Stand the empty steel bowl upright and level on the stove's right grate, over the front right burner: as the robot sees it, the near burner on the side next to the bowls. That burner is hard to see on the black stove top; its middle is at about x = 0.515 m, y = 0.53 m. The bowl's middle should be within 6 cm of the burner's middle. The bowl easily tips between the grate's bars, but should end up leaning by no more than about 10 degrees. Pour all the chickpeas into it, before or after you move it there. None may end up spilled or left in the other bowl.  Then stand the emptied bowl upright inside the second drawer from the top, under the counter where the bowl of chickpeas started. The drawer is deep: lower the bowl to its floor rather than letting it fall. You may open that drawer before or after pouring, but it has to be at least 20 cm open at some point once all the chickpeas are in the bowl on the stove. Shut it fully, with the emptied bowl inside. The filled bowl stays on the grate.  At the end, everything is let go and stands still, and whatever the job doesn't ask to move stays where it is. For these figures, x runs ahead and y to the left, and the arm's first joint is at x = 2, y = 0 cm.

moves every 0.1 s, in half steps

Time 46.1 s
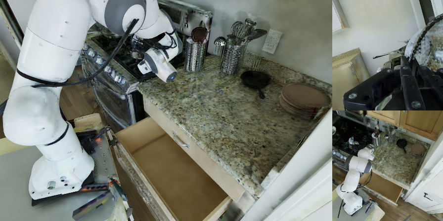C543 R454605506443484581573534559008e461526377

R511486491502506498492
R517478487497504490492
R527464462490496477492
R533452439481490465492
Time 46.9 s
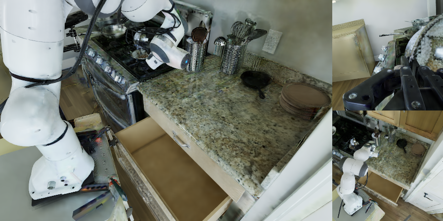C543 R459599489432509573573521565008e449514368

R455528301468488454492
R450530293470488454492
R450528291472488454492
R450526293474486452492
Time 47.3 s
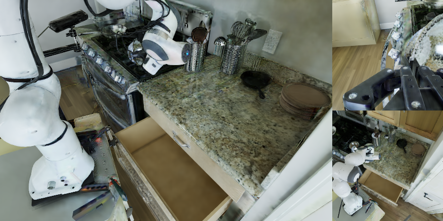C543 R454604462430534563570517569008e432504360

R450526297476486452492
R451526303478486452492
R454522325483488457492
R458520347487490461492
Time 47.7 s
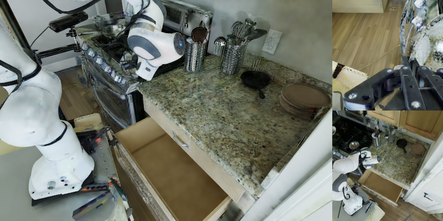C543 R449608436433554551566512574008e411499352

R467516384492494469492
R475512414494496476492
R484508447499498484492
R491506467501500490492
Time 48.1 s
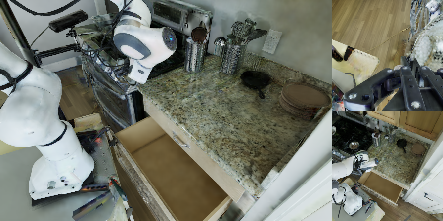C543 R445609425438563546565509575008e398500349

R496504480504500494492
R499504484504502496492
R499504486
R499504486
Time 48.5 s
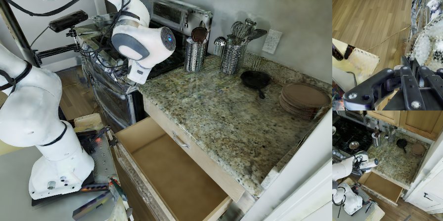C543 R445610424438564547565508575008e397500348

R499502490
R498500494
hold
R498496504
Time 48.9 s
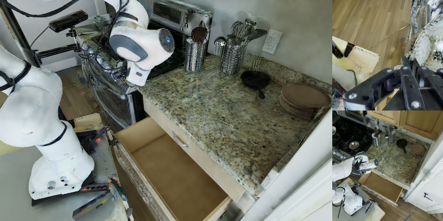C543 R445610422440564547565506575008e395500348

R498498506
R500498506
R500500506
R500500506
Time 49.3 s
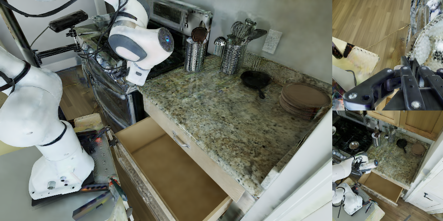C543 R445609422440564548566506575008e394500348

R500502504
hold
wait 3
R504510494496498498492
R507520485494498498492
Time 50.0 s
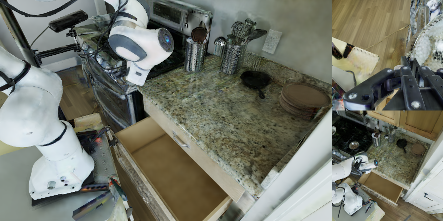C543 R445610423440564548566506575008e394500348

R513546463484498495492
R521572438475498490492
R529600413463496487492
R534616399457496485492
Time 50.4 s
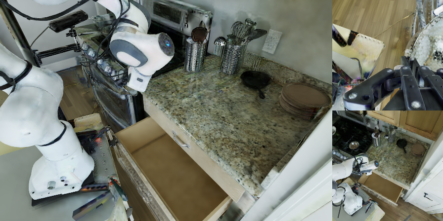C543 R447619414442571540566511575008e397500350

R536624393453496486492
R538626393453496486492
R538626393453494486492
R538626395453494486492
